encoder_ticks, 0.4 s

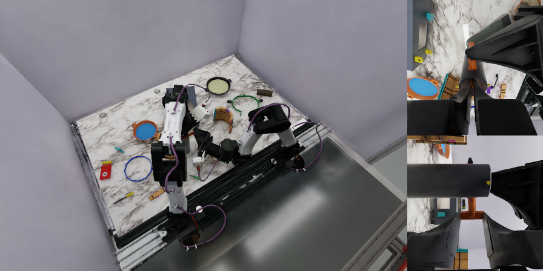R joints 70 121 41 82 39 -97, 277 65 126, 86 51 3, -7 5 100, 41. L joints -33 102 94 -73 14 57, 289 112 150, -1 -28 -96, -100 1 0, 3. Camera -183 311 940, 45 -29 -85, -54 -84 0
2841,3420,2519,2986,2486,941,41,1676,3210,3112,1221,2211,2697,3

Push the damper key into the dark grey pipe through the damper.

2844,3436,2536,2992,2493,943,30,1675,3213,3113,1224,2205,2696,0
